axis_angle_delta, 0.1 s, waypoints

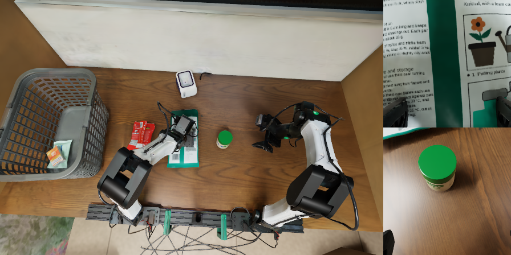R 335 -235 165, 16 62 -76, 97 -24 0, 97. L 348 76 38, 38 -11 -92, -3 -99 10, 69. Camera 26 36 908, 40 0 -92, 6 -100 2

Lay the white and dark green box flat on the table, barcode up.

right position: 0.0 0.0 0.0; rotation: -0.30 0.93 -0.22 0.6; gripper: 9.7
left position: 0.0 0.6 -2.2; rotation: 0.93 -0.29 0.23 1.7; gripper: 6.4
